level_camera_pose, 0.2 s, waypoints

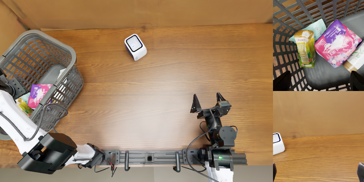R 274 709 221, -10 1 100, 99 9 10, 100. L -515 630 214, -42 88 23, 74 19 64, 69. Camera 899, -4 94 33, 100 4 0
R568677305490501600599509510100 L371657304458588523574519564069

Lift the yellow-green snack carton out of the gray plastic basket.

L365674301459591511574525562068
